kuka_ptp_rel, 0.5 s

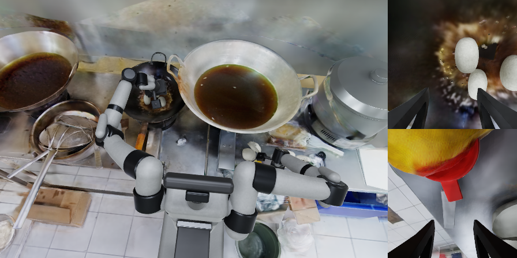R joints -42 85 -72 -115 3 44 -42, 279 -411 52, -6 -18 -98, 92 -39 1, 42. L joints -52 42 -25 -76 -52 -67 -59, 569 231 259, 34 -15 -93, -16 96 -22, 52. Camera -177 2 1185, 51 3 -86, 9 -100 1

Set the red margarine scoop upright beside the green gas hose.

R: PTP_REL {A1 2.45, A2 -1.88, A3 0.65, A4 2.81, A5 -0.11, A6 -1.14, A7 1.46}
R: GRIP(0.0)
L: GRIP(51.9)
